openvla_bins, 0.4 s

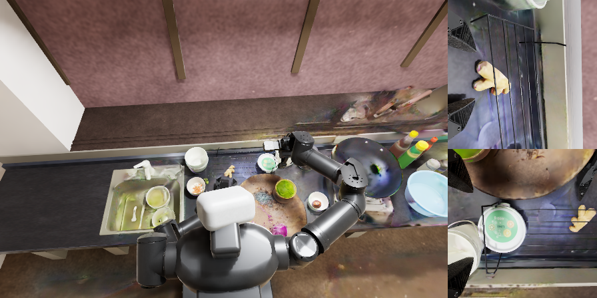R 295 50 1356, -11 33 94, -6 -94 33, 92. L 20 183 1491, 12 -50 86, 99 10 -8, 68. Camera 1353, -1 -56 -83

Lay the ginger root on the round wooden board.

128 128 128 128 128 128 254 130 123 133 128 128 129 188
